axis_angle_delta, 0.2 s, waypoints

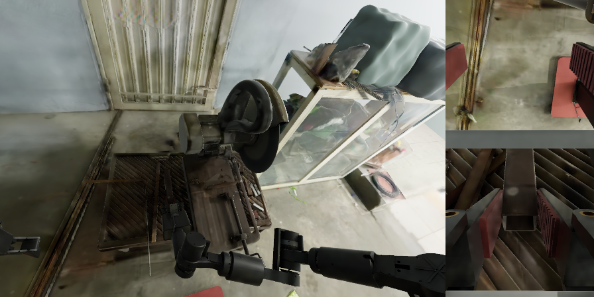R 533 50 37, 81 2 -58, 2 -100 0, 28. L 374 469 178, 0 1 -100, 2 -100 -1, 86. Camera 185 111 864, 56 -35 -75, -26 -93 25

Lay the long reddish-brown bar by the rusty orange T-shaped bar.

right position: 0.2 -0.1 -0.2; rotation: -0.92 -0.39 0.11 0.8; gripper: 0.0
